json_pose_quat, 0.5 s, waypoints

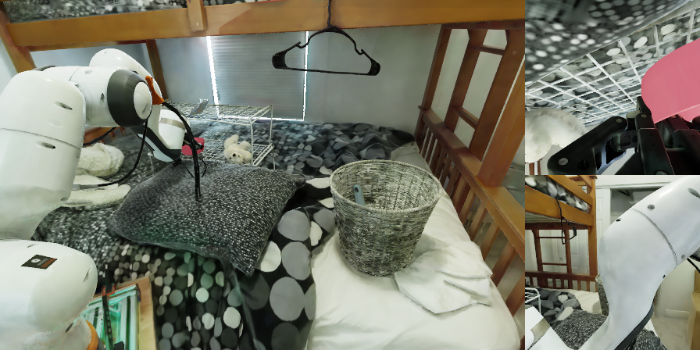R 393 753 182, 61 48 -64, -43 87 24, 8. Camera 247 -357 623, 32 81 -49, 92 -40 -5
{"arm": {"position": [0.393, 0.753, 0.182], "rotation": [0.376, -0.157, 0.891, 0.201], "gripper": 0.008}}

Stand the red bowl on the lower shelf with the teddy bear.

{"arm": {"position": [0.395, 0.762, 0.166], "rotation": [0.381, -0.159, 0.888, 0.205], "gripper": 0.000}}
